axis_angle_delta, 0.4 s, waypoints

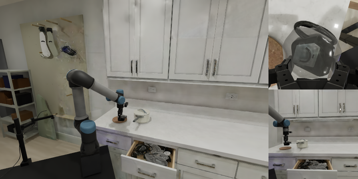R 331 271 126, -1 0 -100, -47 -88 1, 63. Camera 34 -975 724, 34 91 -22, 94 -34 0

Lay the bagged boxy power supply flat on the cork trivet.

position: 1.7 15.2 -0.4; rotation: 0.90 -0.32 0.30 0.2; gripper: 3.0
